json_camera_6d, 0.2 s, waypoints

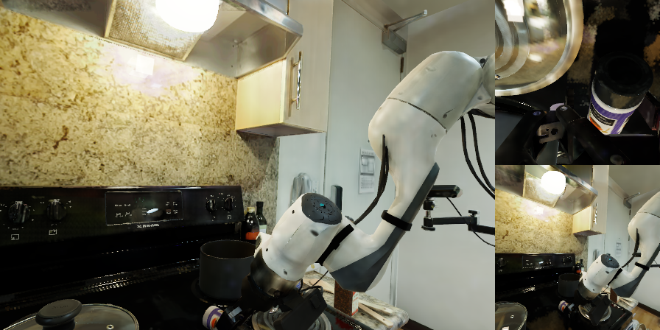R -30 343 537, -43 81 41, -64 4 -77, 65. Camera 418, 5 -100 1
{"arm": {"position": [-0.030, 0.343, 0.537], "rotation": [0.636, 0.589, -0.499, -0.641, 0.043, -0.766], "gripper": 0.065}}

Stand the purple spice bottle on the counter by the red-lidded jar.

{"arm": {"position": [-0.039, 0.350, 0.534], "rotation": [0.640, 0.582, -0.502, -0.628, 0.019, -0.778], "gripper": 0.025}}
